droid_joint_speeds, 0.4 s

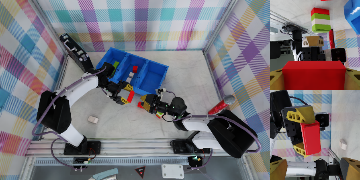R joints 36 77 11 65 -34 88, 209 -36 174, 34 94 -2, 2 -3 -100, 70. L joints -25 96 70 -52 60 -99, 237 34 178, -27 -83 -48, 93 -35 7, 63. Camera -109 -2 852, 50 1 -87, -1 -100 -1

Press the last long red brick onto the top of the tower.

[0.01, 0.02, 0.02, 0.00, 0.01, -0.01, 0.27, 0.01, -0.02, -0.16, 0.28, 0.20, -0.23, 0.77]
